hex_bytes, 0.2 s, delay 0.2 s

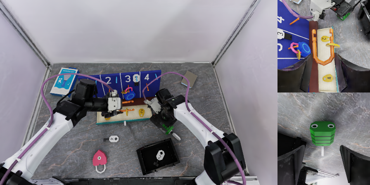R 162 806 234, -5 100 5, 69 0 72, 80. L -73 666 277, 87 47 17, 6 24 -97, 46. Camera 877, 1 88 47, 100 -1 0

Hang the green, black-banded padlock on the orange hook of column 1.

80180789F7F281D80611F800800800800800800FFF
